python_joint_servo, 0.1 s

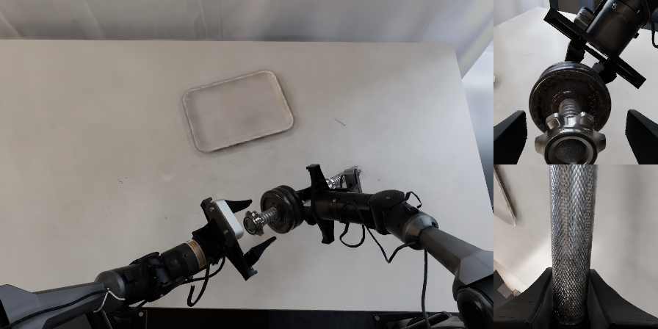R joints 14 89 -34 88 31 7, 266 -74 105, 30 65 -69, -79 -23 -56, 24. L joints -59 76 -19 1 -31 0, 199 10 174, 50 -76 -41, -84 -54 -4, 78. Camera -14 21 930, 41 1 -91, 1 -100 -1
right.servo_j([0.239, 1.560, -0.596, 1.544, 0.544, 0.118])
right.gripper.move(0.024)
left.servo_j([-1.038, 1.318, -0.328, 0.021, -0.541, -0.009])
left.gripper.move(0.078)

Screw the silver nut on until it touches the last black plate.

right.servo_j([0.235, 1.554, -0.606, 1.547, 0.548, 0.139])
right.gripper.move(0.000)
left.servo_j([-1.006, 1.330, -0.297, 0.065, -0.567, -0.863])
left.gripper.move(0.079)
